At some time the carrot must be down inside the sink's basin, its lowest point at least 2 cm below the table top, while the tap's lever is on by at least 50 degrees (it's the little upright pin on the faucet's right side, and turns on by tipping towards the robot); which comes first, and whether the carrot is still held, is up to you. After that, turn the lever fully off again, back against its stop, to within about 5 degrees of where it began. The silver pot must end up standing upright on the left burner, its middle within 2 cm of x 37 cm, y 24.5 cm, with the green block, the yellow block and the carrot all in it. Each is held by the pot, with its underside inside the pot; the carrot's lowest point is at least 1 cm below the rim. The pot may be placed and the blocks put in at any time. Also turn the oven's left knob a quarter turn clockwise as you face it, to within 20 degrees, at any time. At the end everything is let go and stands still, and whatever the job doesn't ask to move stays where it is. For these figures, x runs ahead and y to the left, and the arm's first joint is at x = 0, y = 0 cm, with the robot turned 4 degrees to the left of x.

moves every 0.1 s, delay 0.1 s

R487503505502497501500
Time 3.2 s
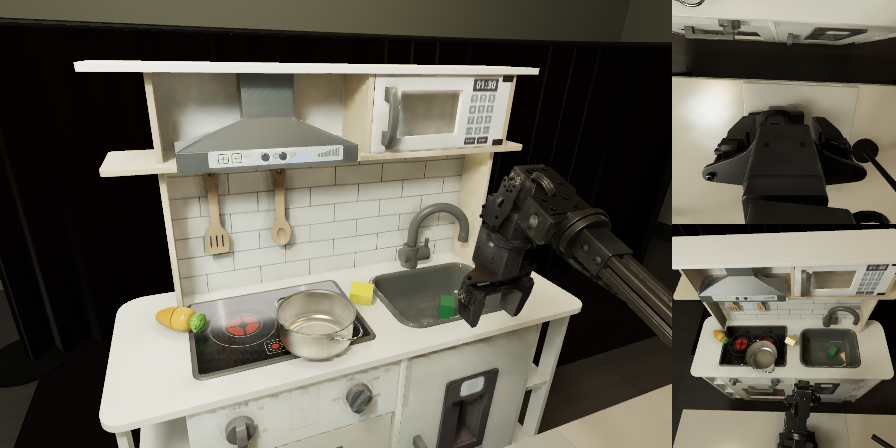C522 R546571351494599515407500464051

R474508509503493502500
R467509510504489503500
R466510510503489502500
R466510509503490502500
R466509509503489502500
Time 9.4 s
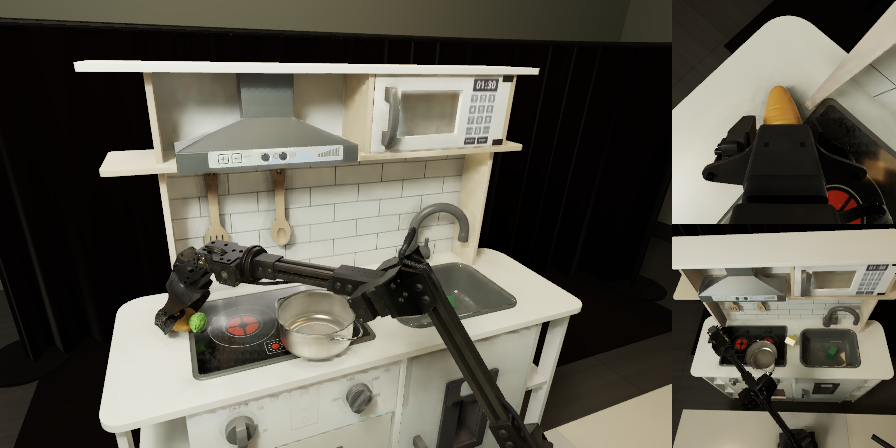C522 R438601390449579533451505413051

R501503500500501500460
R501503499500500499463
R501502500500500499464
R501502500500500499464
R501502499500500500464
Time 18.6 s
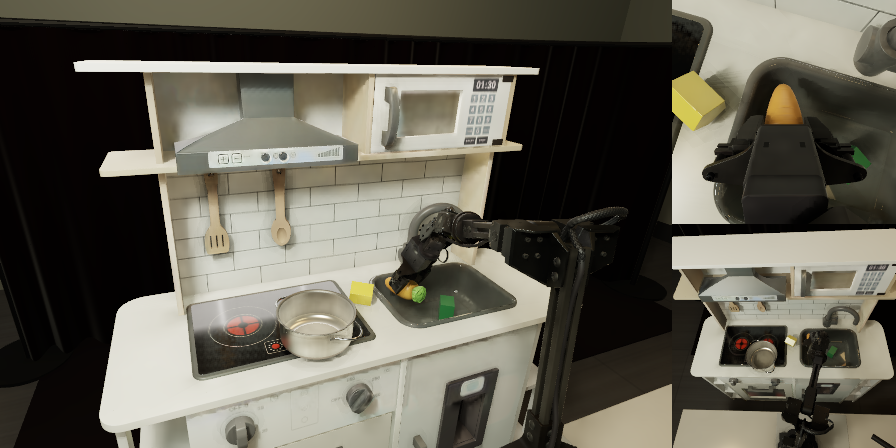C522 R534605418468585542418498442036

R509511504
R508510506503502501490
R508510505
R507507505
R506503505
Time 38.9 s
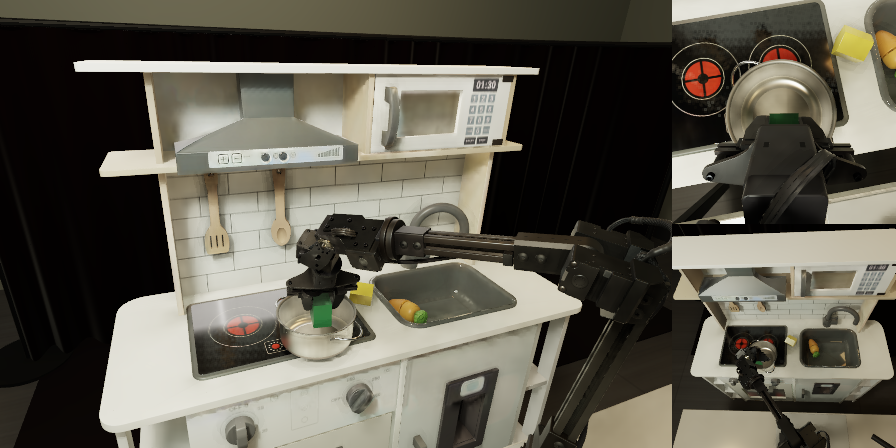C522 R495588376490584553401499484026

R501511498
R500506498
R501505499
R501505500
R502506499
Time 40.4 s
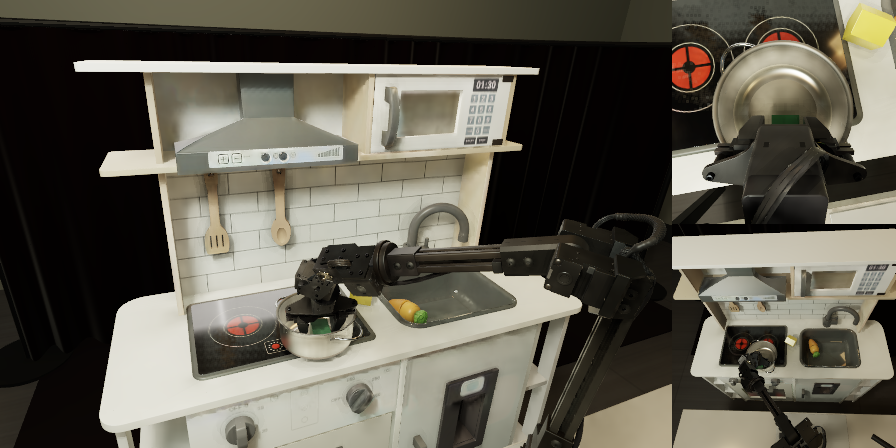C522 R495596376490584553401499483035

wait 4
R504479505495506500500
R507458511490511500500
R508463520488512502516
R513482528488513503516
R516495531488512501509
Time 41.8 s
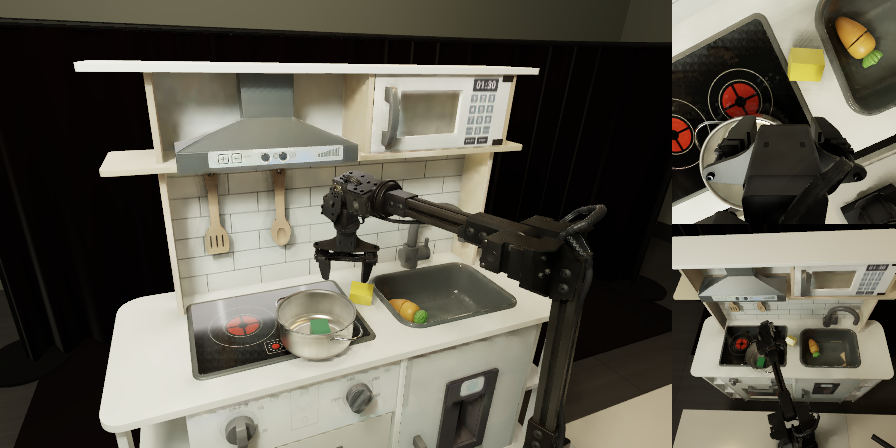C522 R506584396503596527401499514050

R509508519495504501500
R506508514497502501500
R504508511
R503508508
R502507507
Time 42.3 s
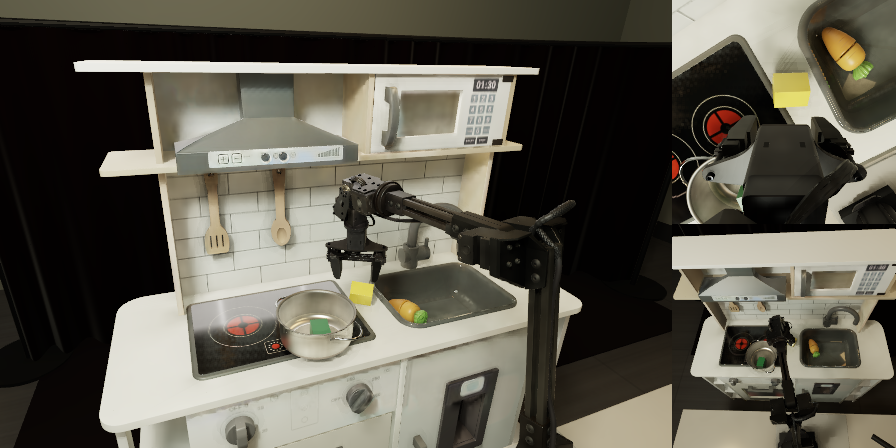C522 R509588401506597522402501518050

R501506507
R501506506
R501506506
R501505506
R500504505
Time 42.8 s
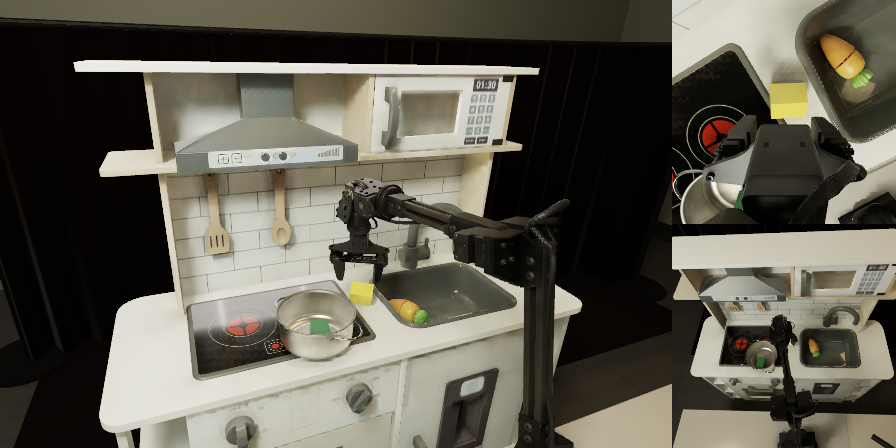C522 R510590404505597522402501518050

R499503503
R499501502
hold
hold
hold
hold
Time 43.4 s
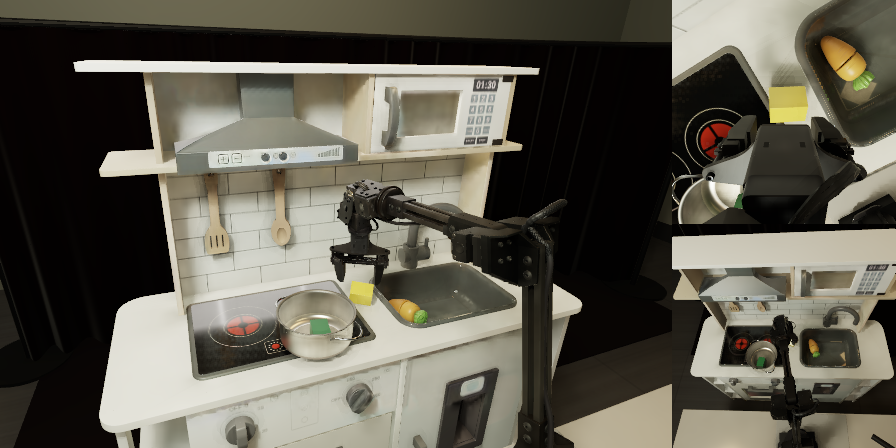C522 R510591404505598522402501518050

hold
hold
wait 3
R502506504500503500500
R503511506500505500500
R505512507500506499500
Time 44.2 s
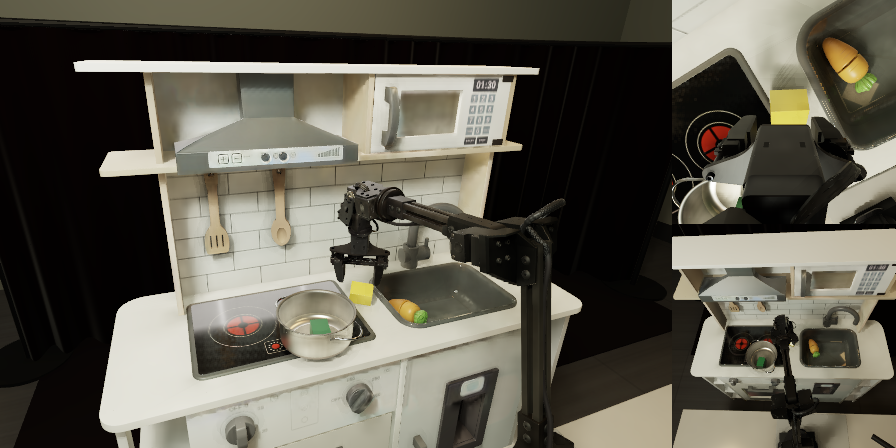C522 R511593406504597522402500519050

R505511506500505499500
R504508504500504499500
R504507502500503499500
R503508502
R503509501
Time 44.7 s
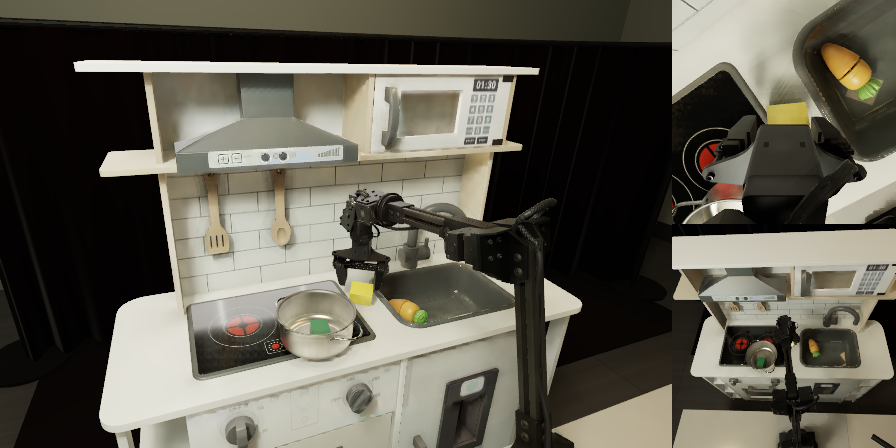C522 R511596408504597522403498524050

R503509502500503499500
R503507501500503499500
R503505500500501499460
R502502500500501499460
R502501500500501499461
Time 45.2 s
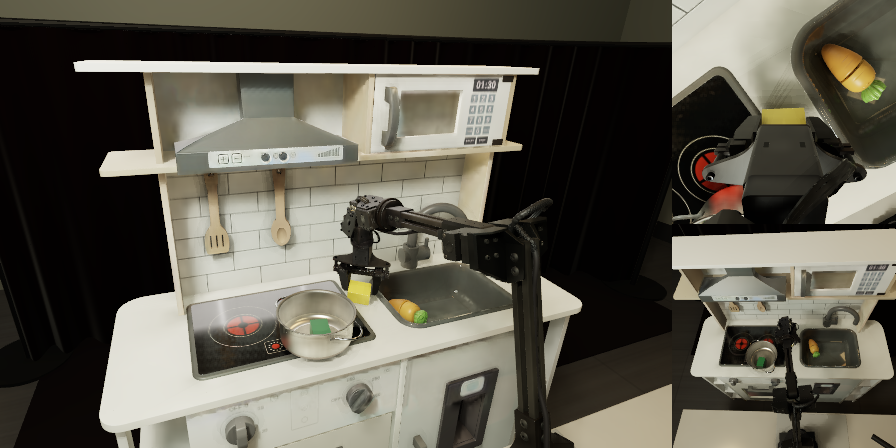C522 R511598408504597522403498526040

R502502499500501499461
R502501500500501499461
R502501500
R502501500
hold
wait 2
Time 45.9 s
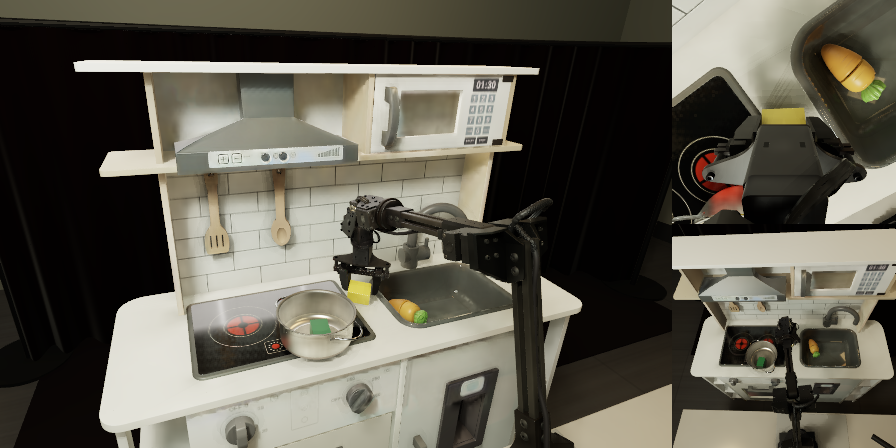C522 R511599408504597522404498526040

R494478493
R486455486501499500490
R477444478502497501490
R471442475503496502490
R472461473502488502490
R474478474501480502490
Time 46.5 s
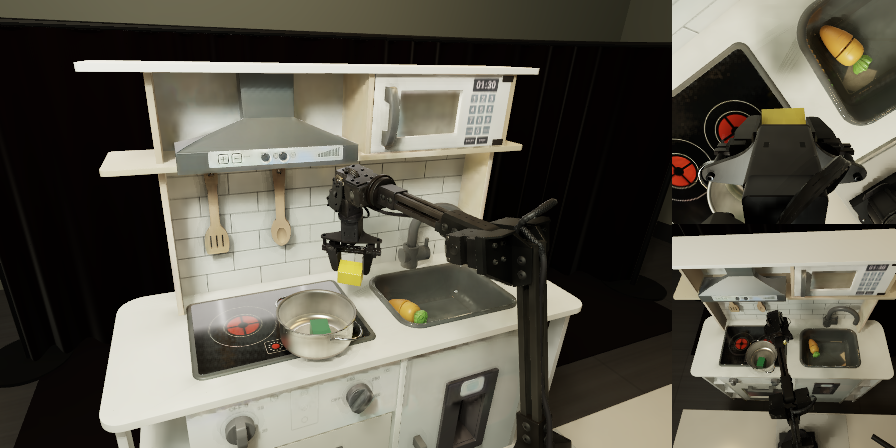C522 R504582400506598521403500524040

R475489474500478502490
R474492473501478503490
R476499474501479503490
R479502475500480502490
R484512481500488502490
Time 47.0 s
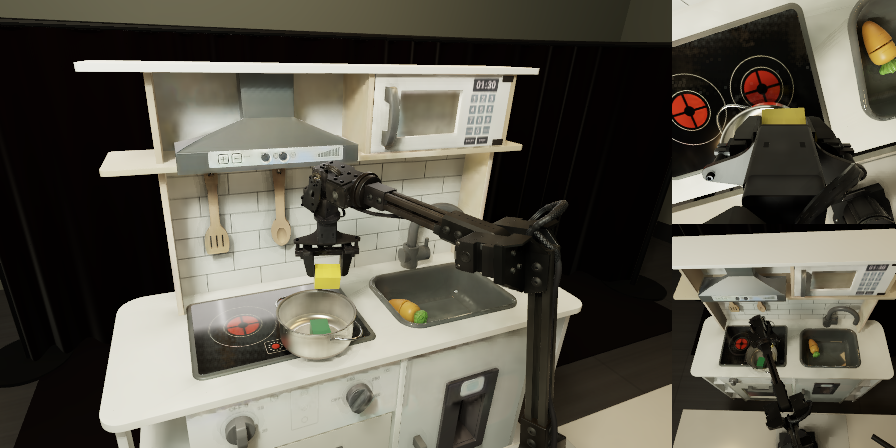C522 R496581391500598522400502493040

R488520487501495502490
R493513491
R496510494
R496511497500500502490
R497513497
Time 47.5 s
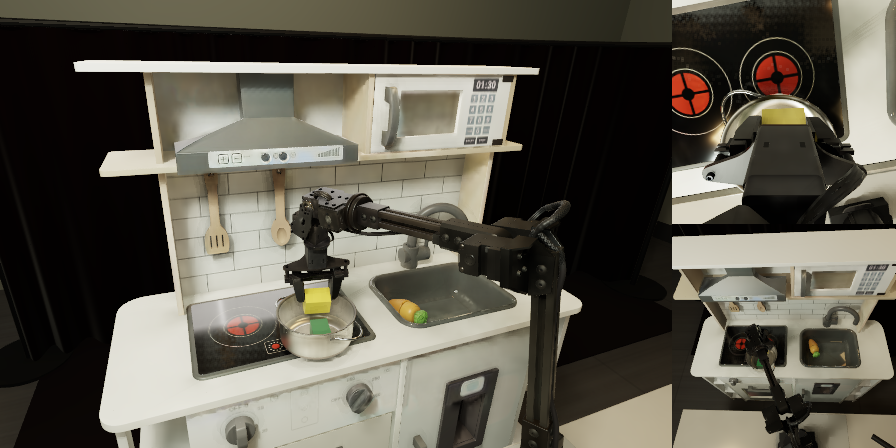C522 R493591388498598522401502485040

R497510498
R498508497
R497503497
R497502498
R497503498
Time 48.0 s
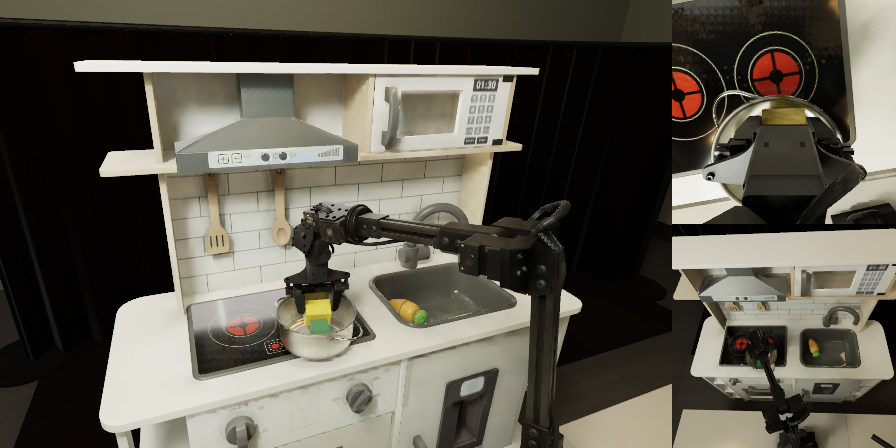C522 R493594388497597523401501485040

R497505498
R497505498
R497505499
R497502498499499501514
R497499499500500501508
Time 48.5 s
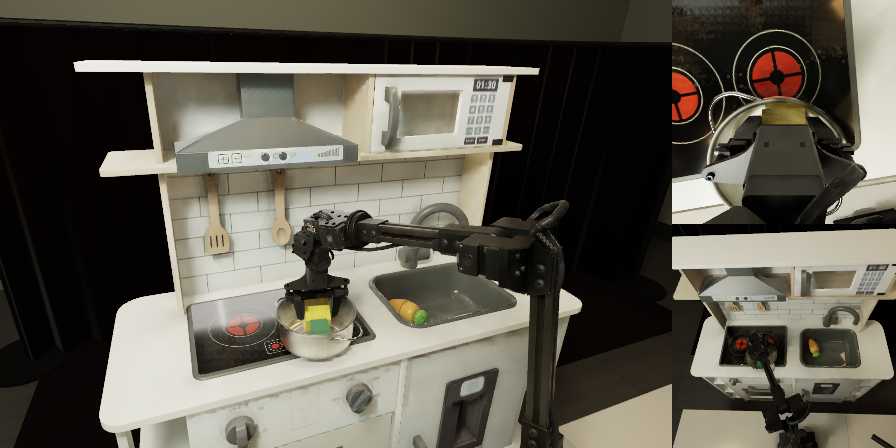C522 R493597388497597523401500485040

R497499498500499501507
R497499498
R497498499
R497498498
R498499499
R498499499
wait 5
R502475495
R504452489500499501500
R511458492500497502500
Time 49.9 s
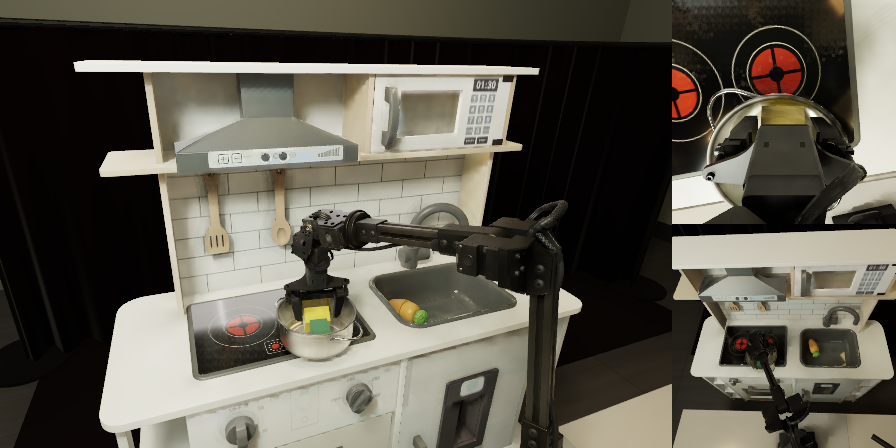C522 R494592386499598521401502485047

R517473498501495503500
R520486501500496500500
R517490502500498500500
R515498502499497500480
R513502501499496500480
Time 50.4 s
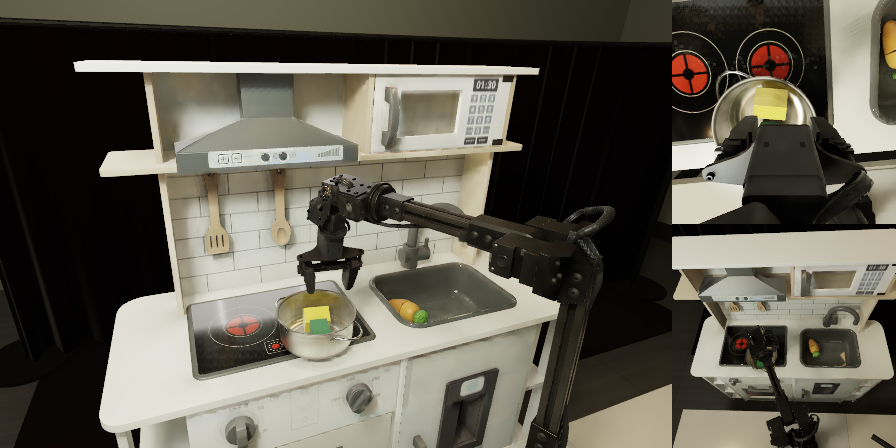C522 R499583385493597523403499476043

R512503503500498500488
R510502502500498500500
R509502502500497500500
R509502503500497500500
R509502503500498501500
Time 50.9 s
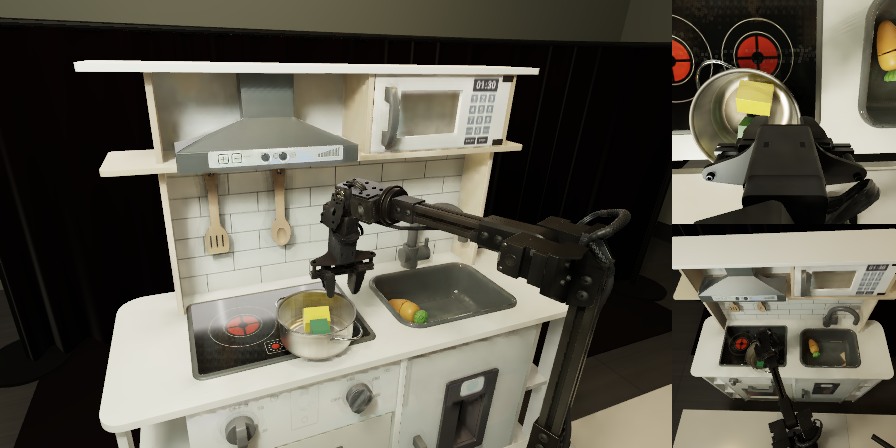C522 R504585386494598520405500469028

R507501502
R505499501
R502499500
R502499500
R502499501
R502499501
hold
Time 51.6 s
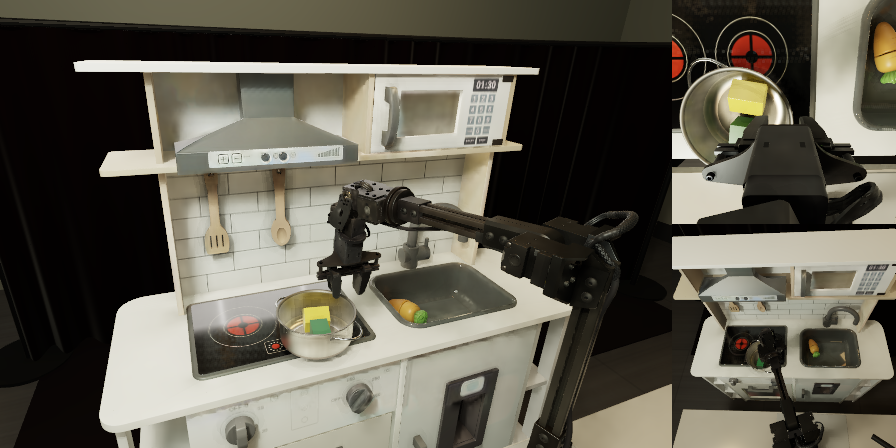C522 R505586387493598520405500469028

hold
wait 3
R502508500
R503514500500499500500
R504515500
R503511500
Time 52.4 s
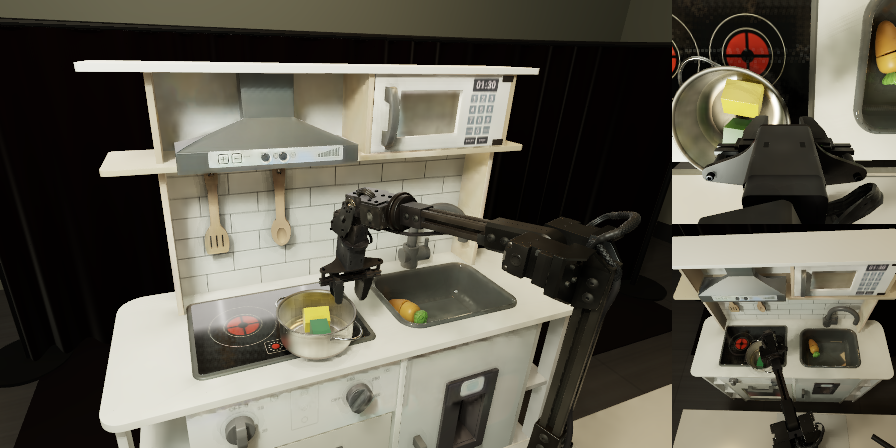C522 R506590387492598520405499468028

R503509500
R502508500
R501507500
R501508500
R501508500499500499500
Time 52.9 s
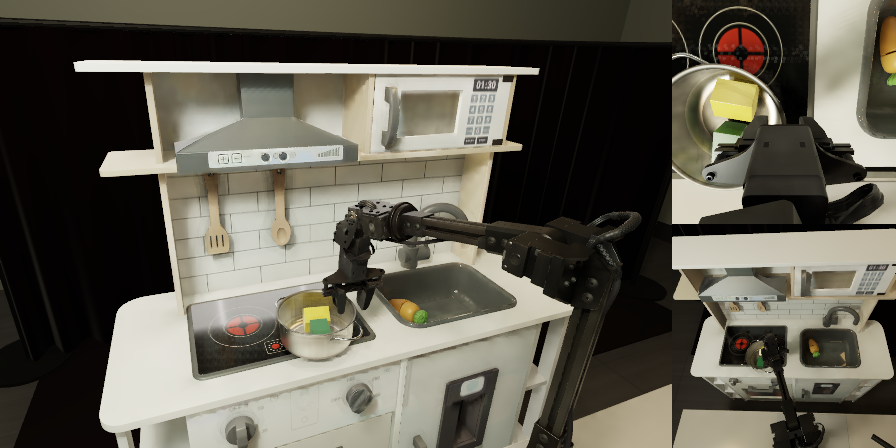C522 R507593387492598521405499468028

R501507500
R500504500499500499472
R501502500500500500472
R500501501500500500486
R501501501500500499493
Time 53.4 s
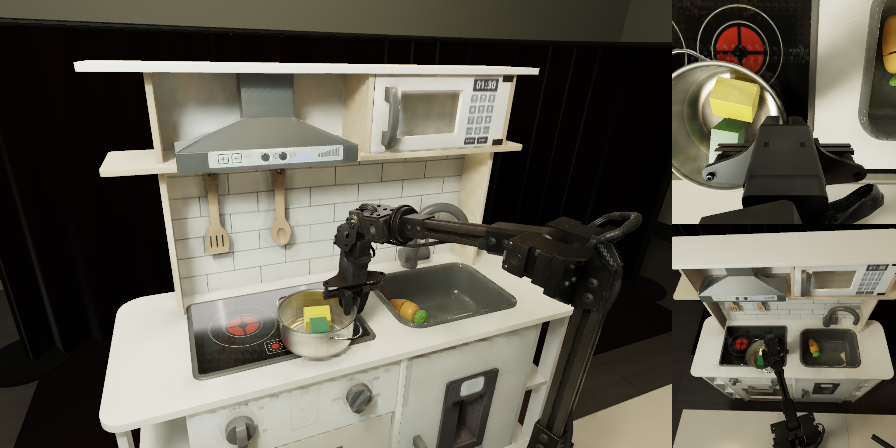C522 R507594387491597521405499468008

R501501500499500499493
R501501500500500499493
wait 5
R495489500
R490476501
R480479503
R472485508
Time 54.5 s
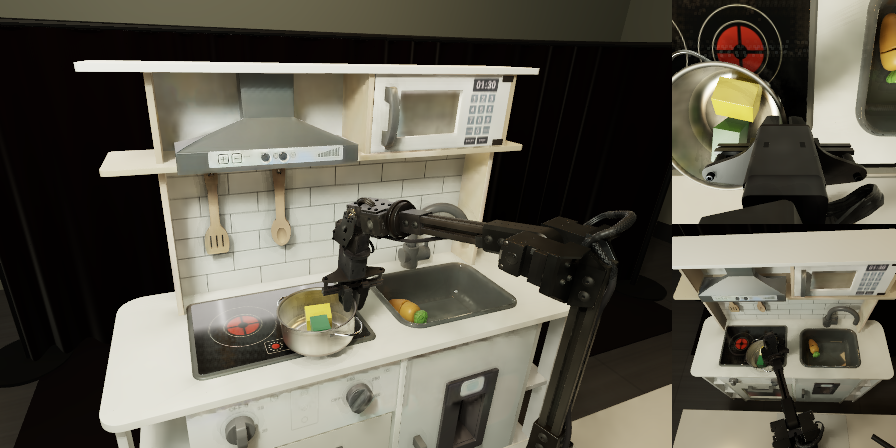C522 R505590388493598519405499469007

R467492507
R466497506
R466498506
R466497506
R466498505
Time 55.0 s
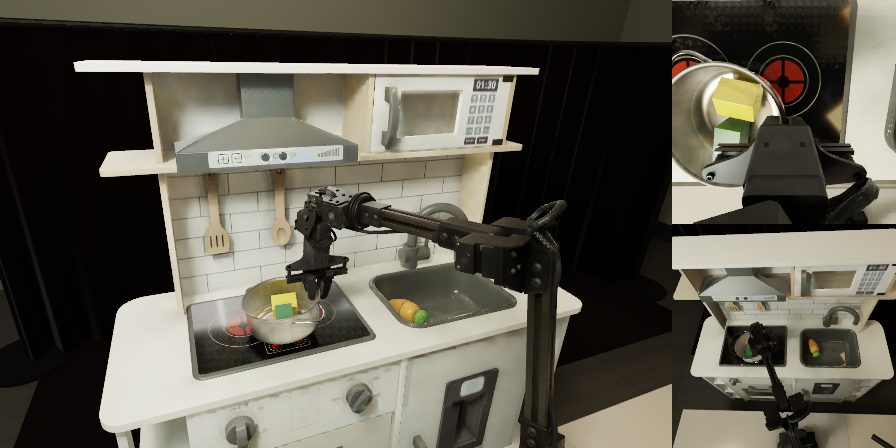C522 R490590391493598519405499468007

R468498505
R478498503
R483501502
R485503502
R485503503502500501493
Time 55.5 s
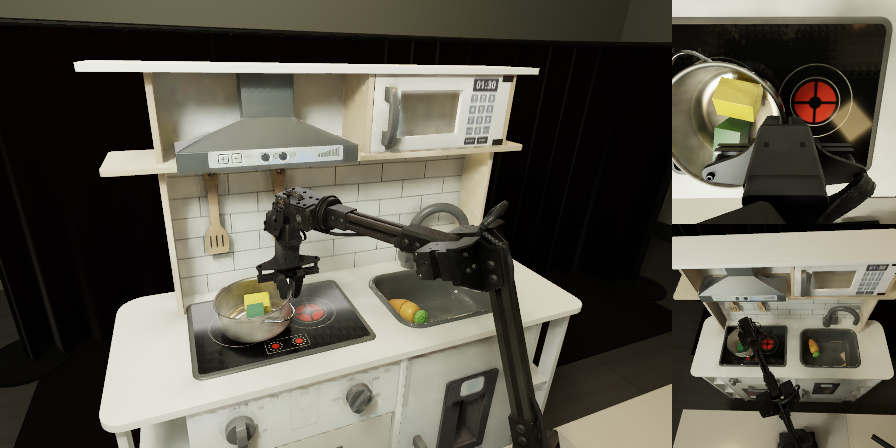C522 R481592393493598519405500468007

R489500502
R493500501
R494501500
R495503500
R494505500
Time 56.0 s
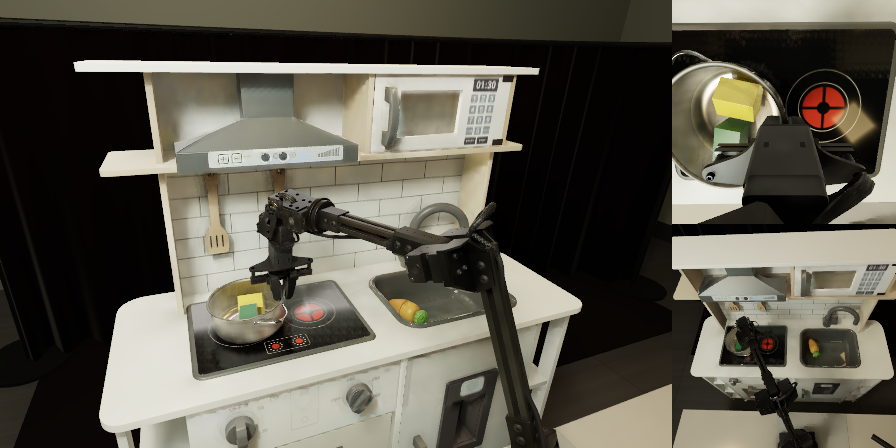C522 R479592393493598520405499468007

R494506500501499499493
R495507499
R496506499501499499517
R496505499500499499517
R496504498500499499514
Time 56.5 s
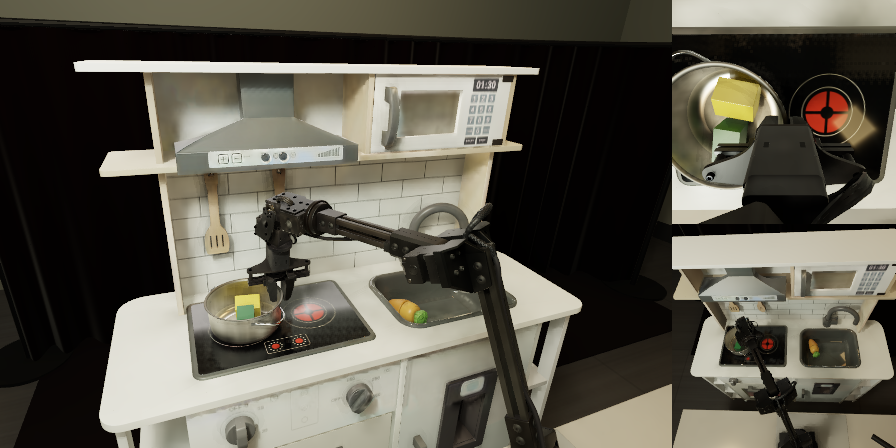C522 R478594394493598520405500468021

R497500499
R497499499
R497499499
R497499499
hold
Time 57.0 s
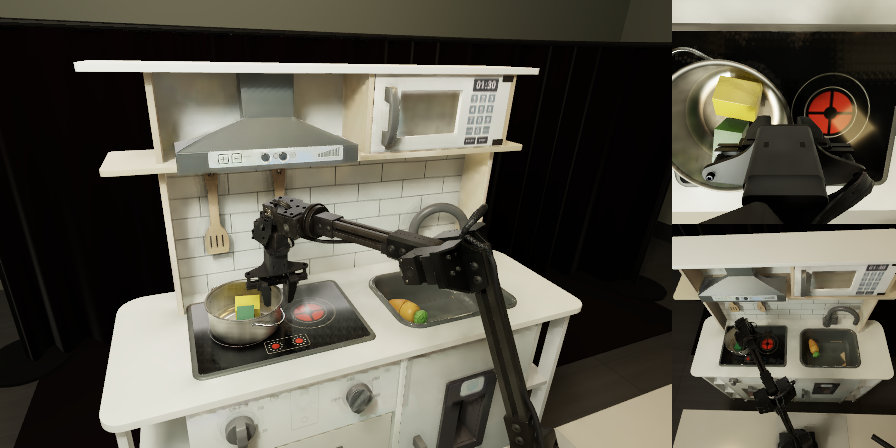C522 R477594393493598520406500467024

hold
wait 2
R505482503497494503500
R511464505494487505500
R520472509495490505500
R530490515497496504500
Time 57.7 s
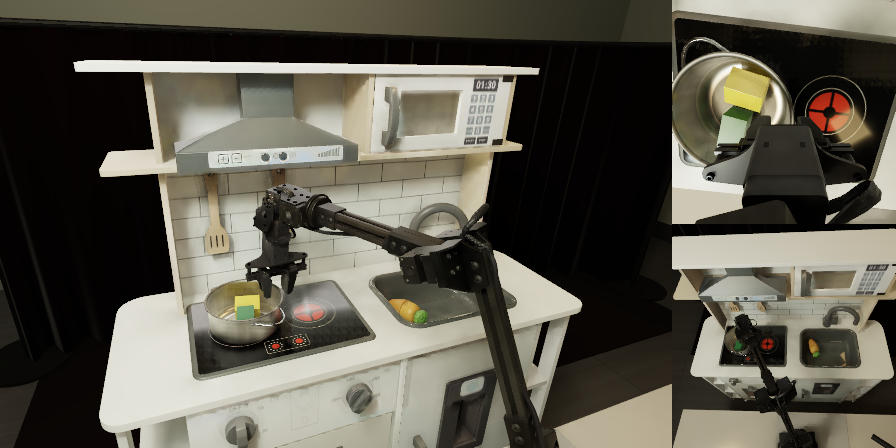C522 R479588395488598515411496455024

R534498515498498503523
R535502512497498501523
R534502513498498502513
R534502513498498502500
R534502513
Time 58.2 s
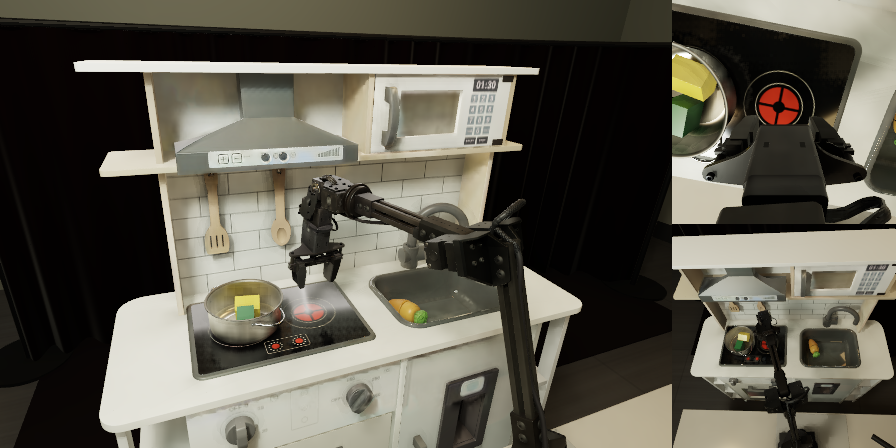C522 R494589401488599510413494451046

R533503513499499503500
R533503513499498503500
R534503513498499502500
R534505512497499502500
R534508510495498501500
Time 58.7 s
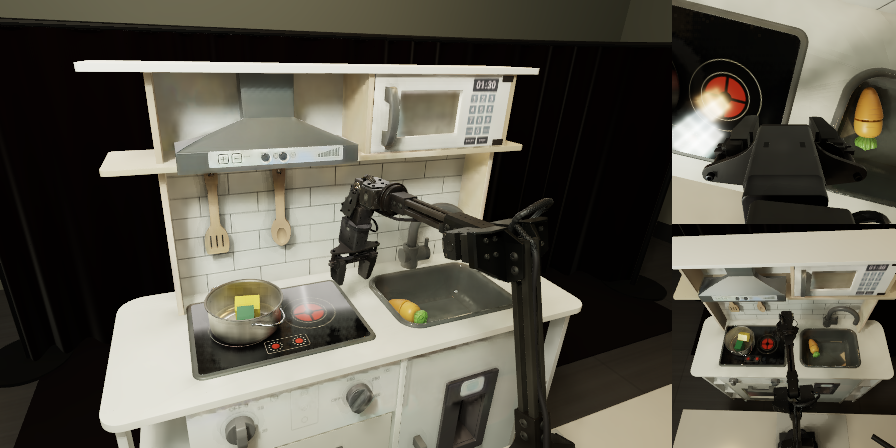C522 R511592409485599508416492446046

R534506512497498501500
R533503514499499502500
R532504513498499503500
R532508513497498503500
R528514510498499502500
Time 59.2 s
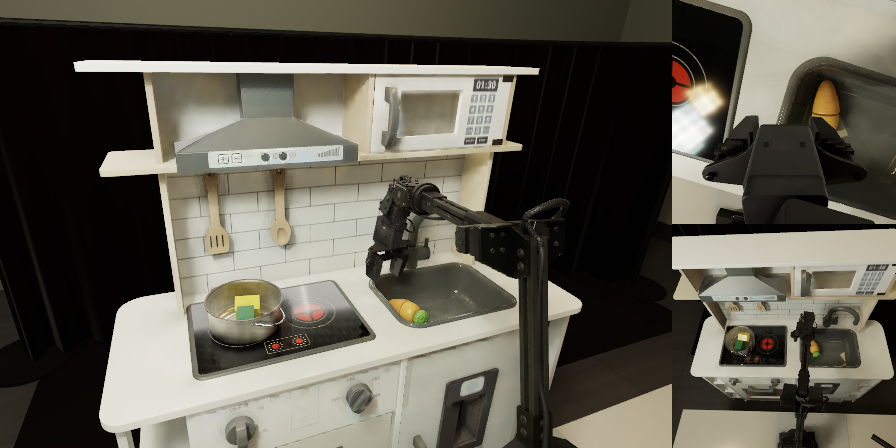C522 R526595415484599505419490442046

R522516508
R516514505
R509510502498500502500
R506511501
R504511501
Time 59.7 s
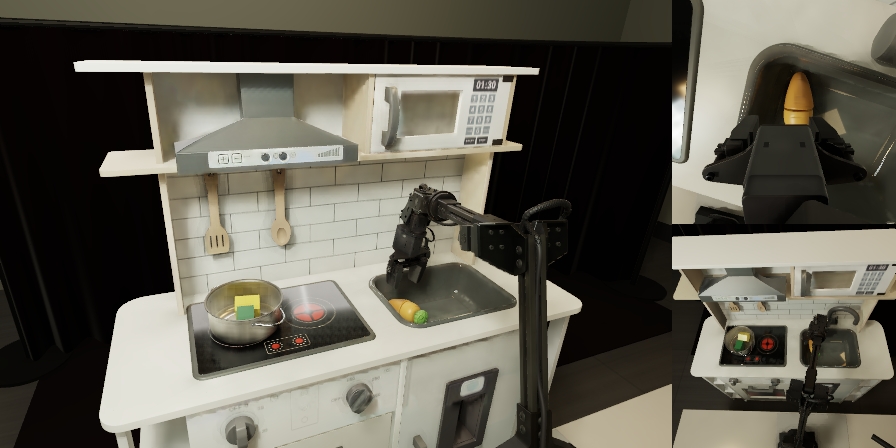C522 R533599418484599504419489442046

R503511500
R503510499
R503509499
R503508500
R504508500
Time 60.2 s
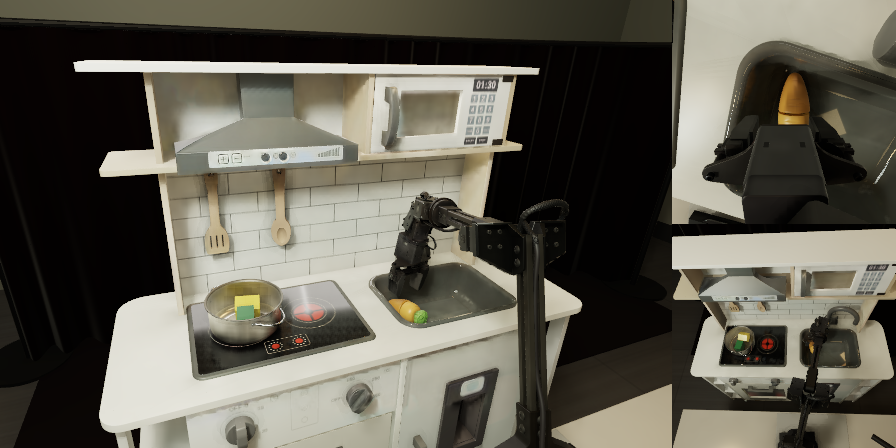C522 R535604419484599504419489442046

R503507500
R502505499
R501502499
hold
hold
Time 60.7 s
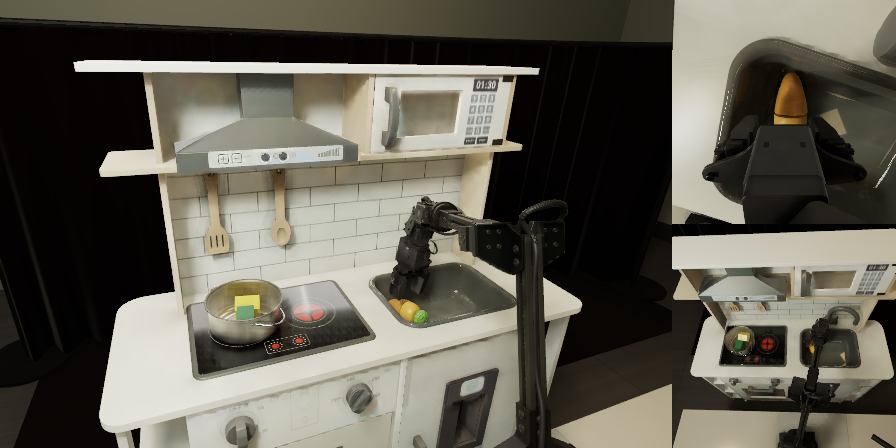C522 R535605419484599504419489442046

hold
hold
hold
hold
hold
hold
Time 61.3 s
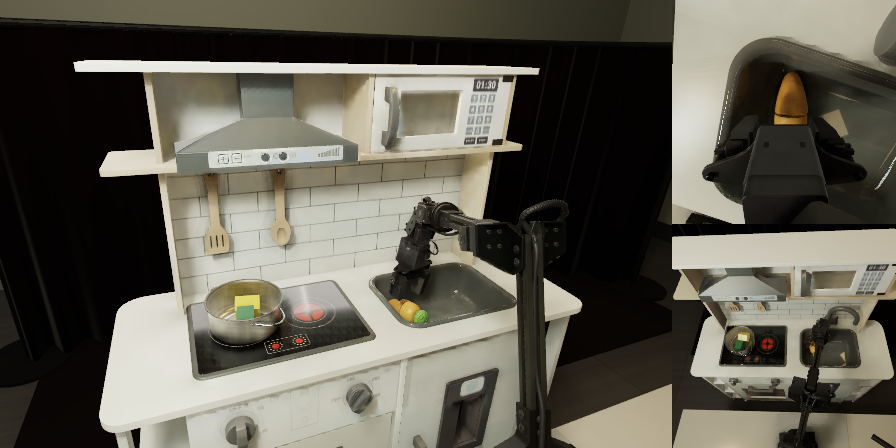C522 R535606419482598503419487442046

hold
R502508500
R504515500
R504516500
R503514500
R502510500
R501509500
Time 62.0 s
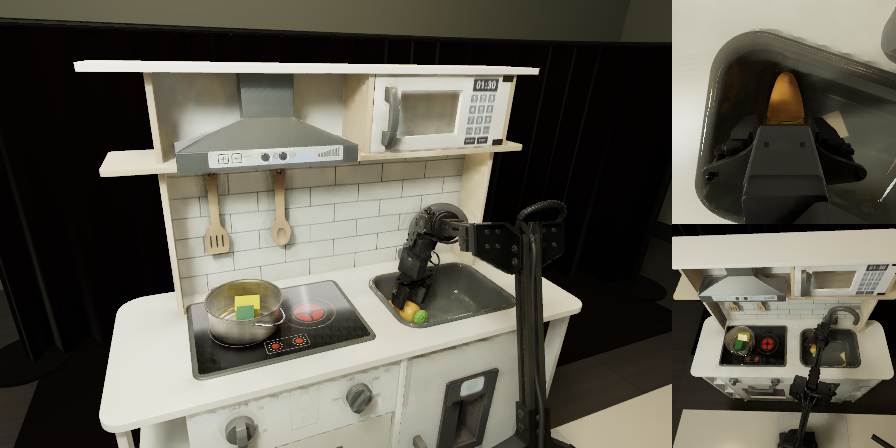C522 R537612419482598503419487442046

R500508500
R500508500
R501508500
R500508500
R499505499
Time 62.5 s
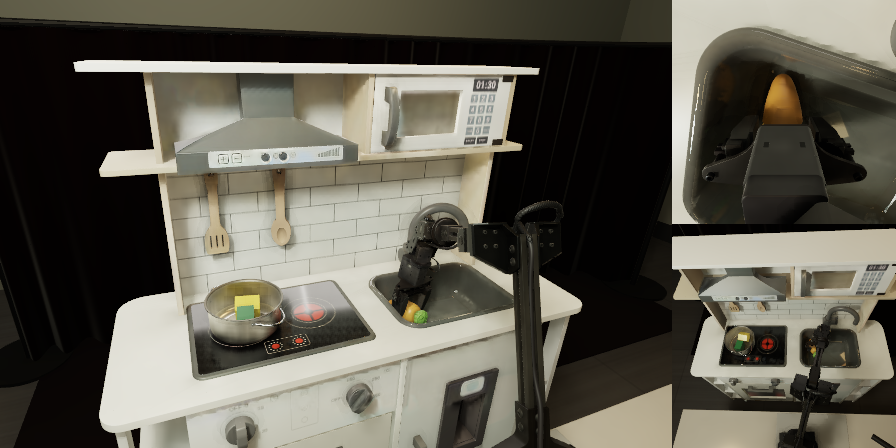C522 R537616419482598503419487442046

R500502500500500500460
R500501500500499500460
R500501500500499500464
R500500500500500499464
R500500500500500499464
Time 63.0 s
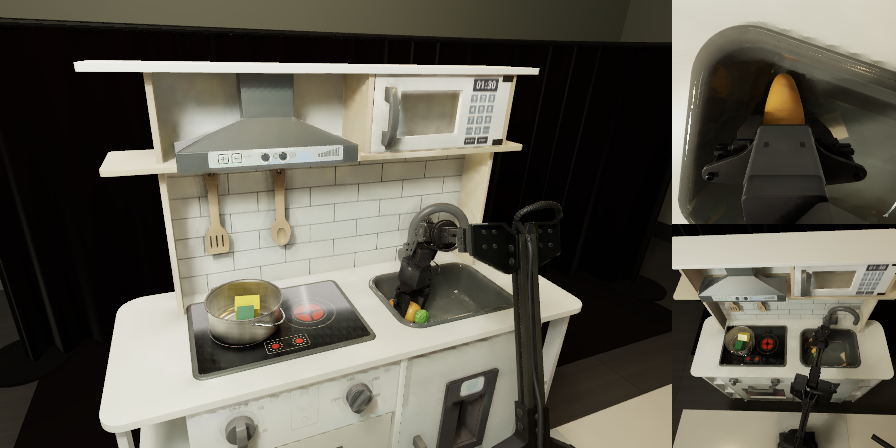C522 R537616419482598503420487441037

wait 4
R499475500502496499490
R496450501505491498490
R488445498506487497490
R479443497509486498490
R472462491507485498490
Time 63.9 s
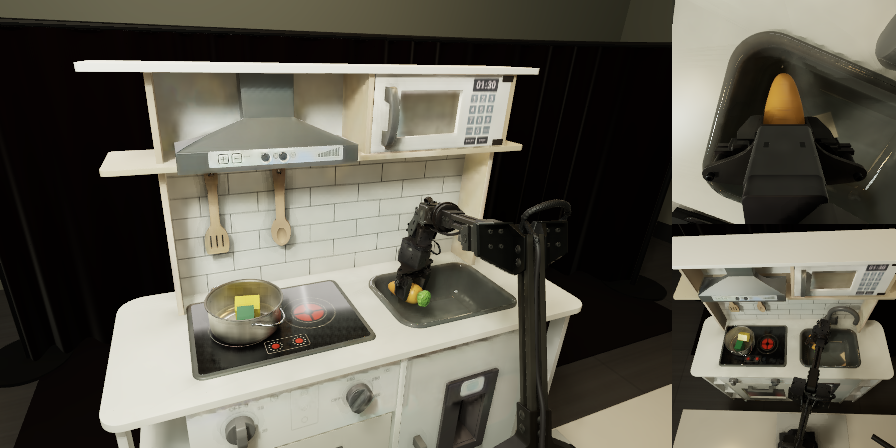C522 R534601418484599504427491432037

R469477490508484498490
R469485488507485498490
R468486487506485497490
R468486488506485497490
R467486489507486498490
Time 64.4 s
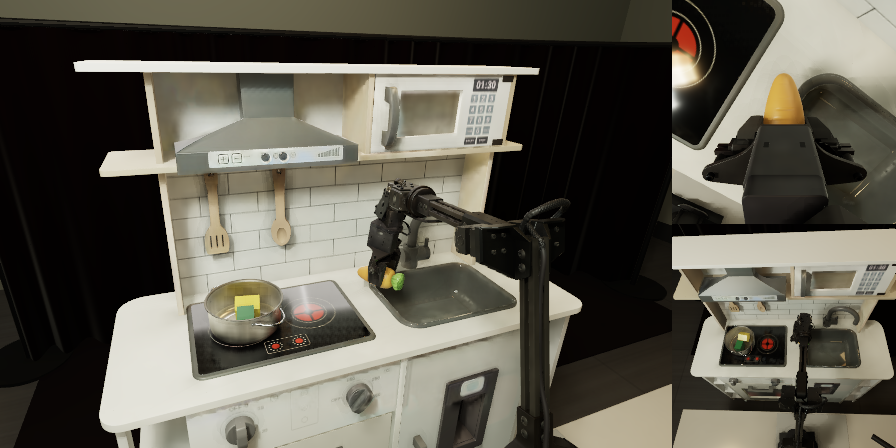C522 R520594414486599509443499418037

R467485488507486499490
R467485489508486499490
R467488488506485498490
R468490488505485497490
R467489488505486497490
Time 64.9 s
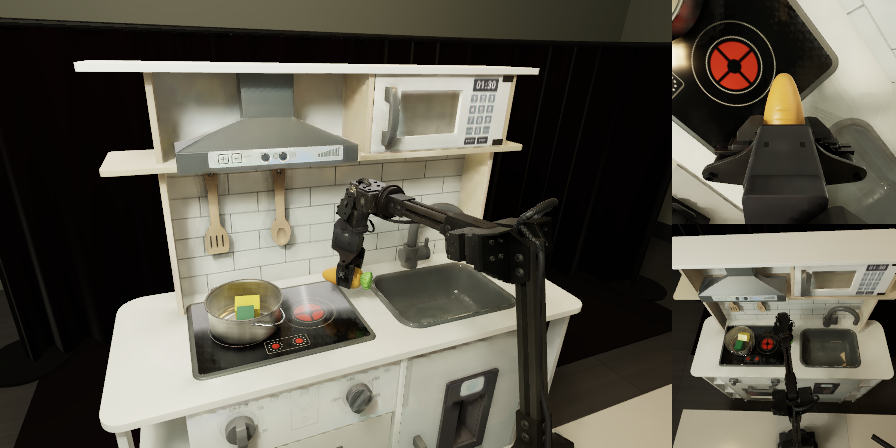C522 R503590408487598514466509407037

R467489488506486498490
R467487488506486498490
R467489487506486498490
R467490487505486497490
R467490486505485497490
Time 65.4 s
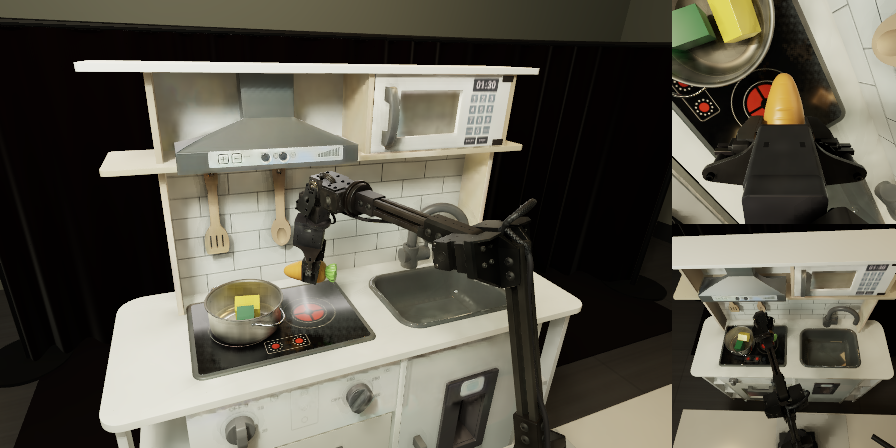C522 R487584403485597521487519403037

R467492487506485497490
R467493487506484497490
R467497486504490498490
R469500487502496500490
R480502491
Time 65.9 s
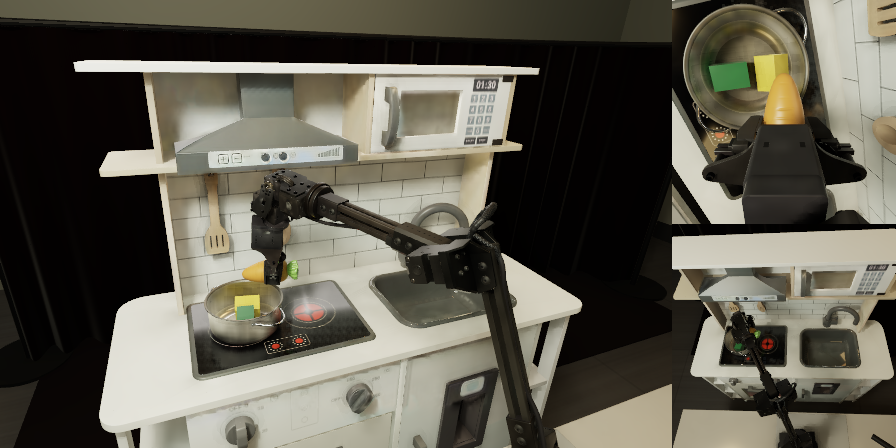C522 R471583398483595525507526404037

R484504493
R485504495
R485504494
R487504494
R492501496
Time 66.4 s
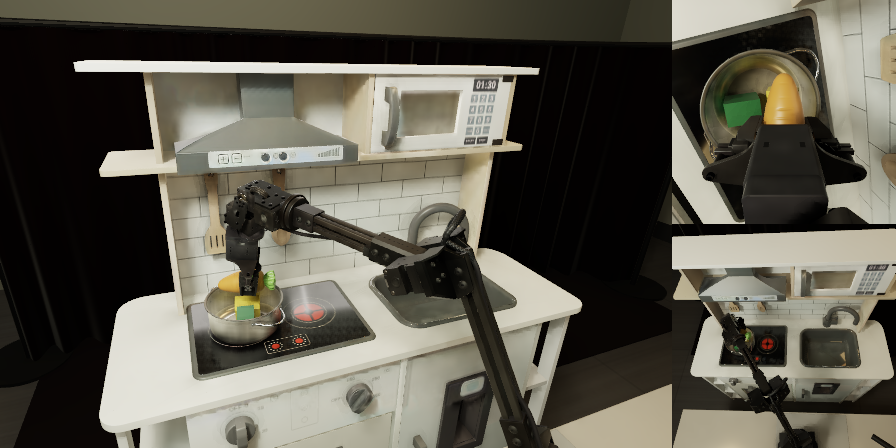C522 R464586395483596524507526404037

R497502498
R499503499
R499504499
R499506499
R499507499
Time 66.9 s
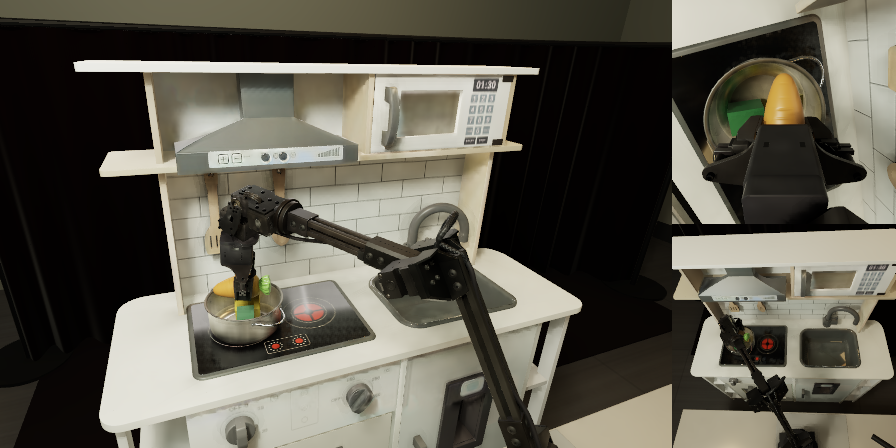C522 R463588395484596524507525404037

R500505499
R500503499501500499514
R499500499501500499511
R499499499501500500509
hold
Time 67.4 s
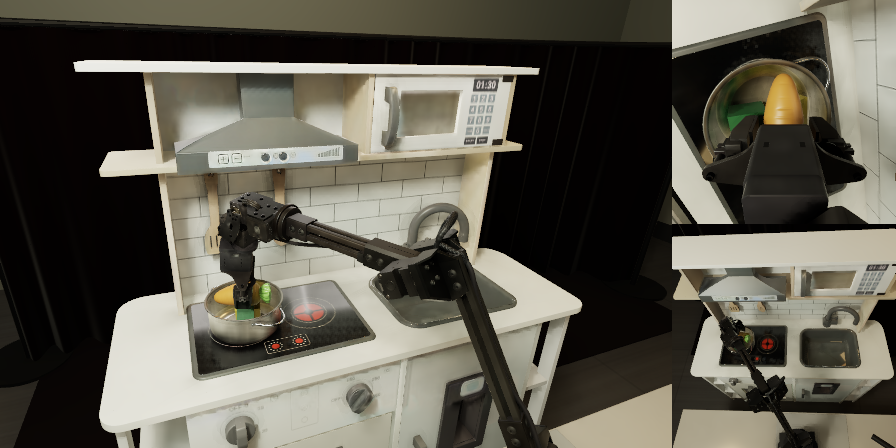C522 R463589394484596524508525404046

hold
hold
hold
hold
hold
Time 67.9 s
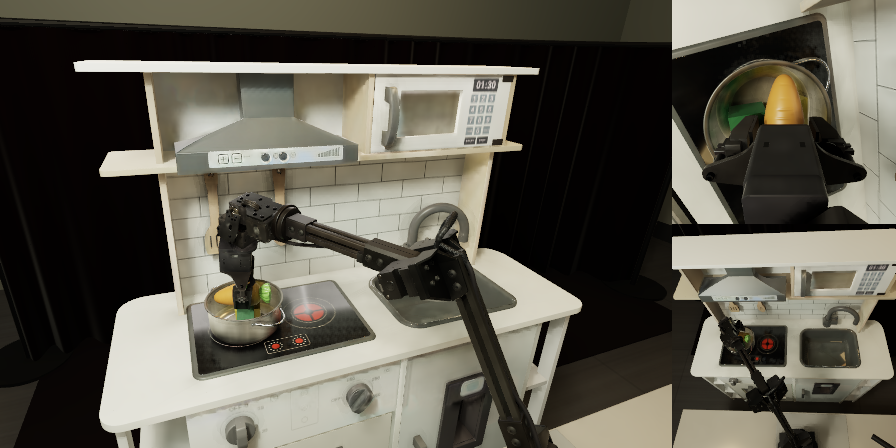C522 R463589394484596524507526404046

hold
R501488499506496496500
R503478497511491492500
R501476494512488491500
R500476494513488492500
R502480493513489491500
R504484491512489490500
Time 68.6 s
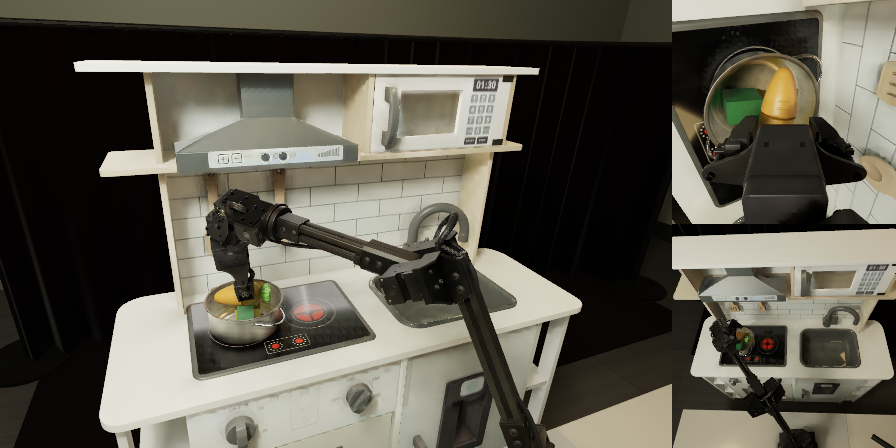C522 R463581393493590544527544414046

R503488488512488490500
R502491486512488490500
R503495481512489491500
R502498477512489492500
R503502473512489491484
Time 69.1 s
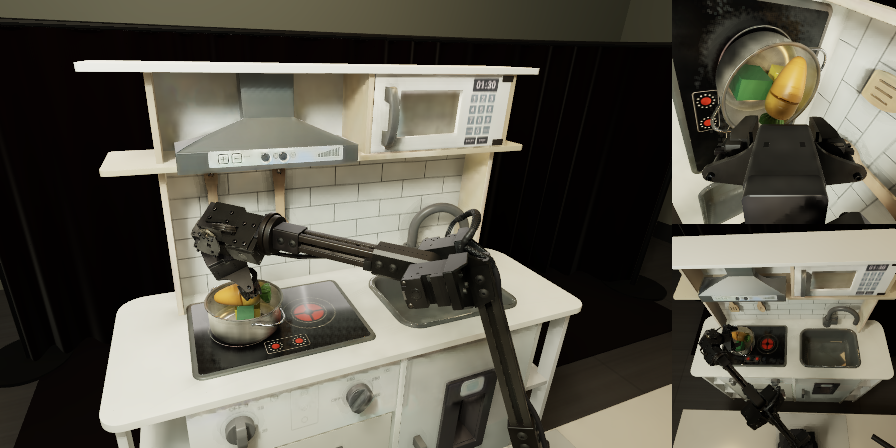C522 R464579385501579561551552432046

R504505471512489491484
R505509470512488491490
R504510469512488491500
R505510469512489490500
R505510469512490490500
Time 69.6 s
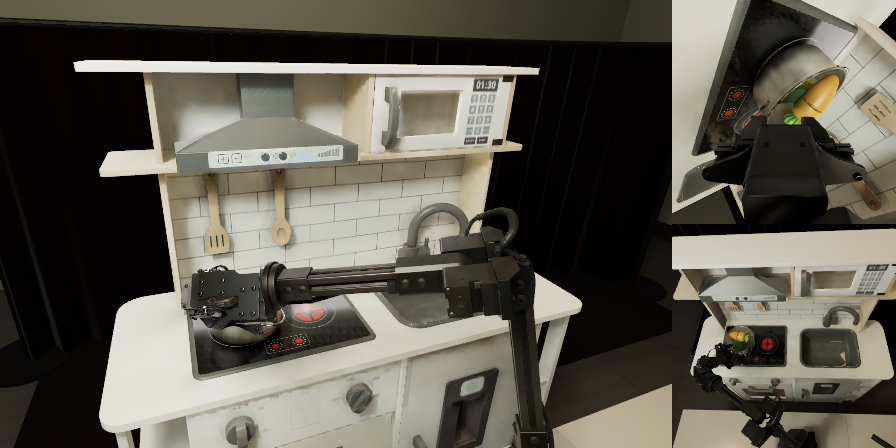C522 R465584371501563578571554456031

R505512469512490489500
R505514469512489489500
R506513469513489489500
R505514470513489489500
R504515472513490489500
